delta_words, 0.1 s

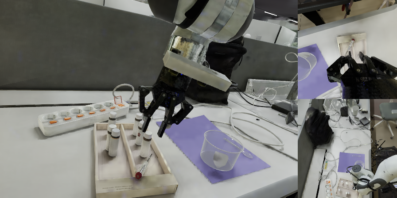R 51 227 393, -20 96 -21, -97 -22 -9, 38. Camera 350, 6 36 93, 98 -18 0

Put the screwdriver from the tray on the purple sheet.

R right 3 down 16 near 9 tipnear 2 cw 11 tipright 7 close 1
